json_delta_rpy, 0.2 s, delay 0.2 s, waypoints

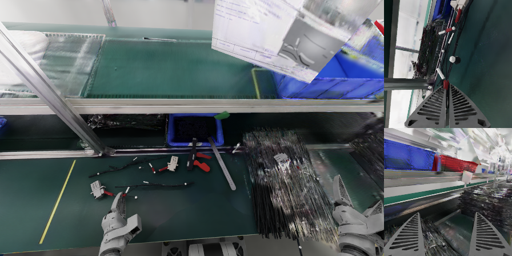R 254 -500 293, 70 -70 -14, -71 -70 0, 119. L 329 426 68, 86 20 -46, -40 -29 -87, 4. Camera 160 149 830, 58 -8 -81, -6 -100 6

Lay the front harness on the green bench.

{"right": {"position": {"x": 0.2, "y": 0.2, "z": 0.0}, "rotation": {"roll": 0.0, "pitch": 0.0, "yaw": -0.1}}, "left": {"position": {"x": 3.7, "y": 0.3, "z": -12.5}, "rotation": {"roll": -0.3, "pitch": -0.9, "yaw": 0.0}, "grip": 0.25}}
